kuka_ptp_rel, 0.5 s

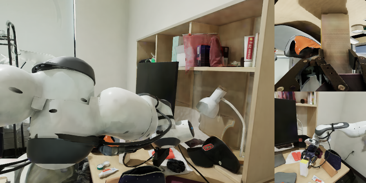R joints -39 84 61 -71 -10 103 -112, 622 173 80, -38 79 -48, -90 -43 0, 45. Camera 234 -495 472, 54 83 -14, 84 -55 2

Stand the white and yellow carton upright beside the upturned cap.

PTP_REL {A1 -0.23, A2 -0.36, A3 -0.07, A4 -0.64, A5 0.15, A6 0.61, A7 0.24}
GRIP(79.6)
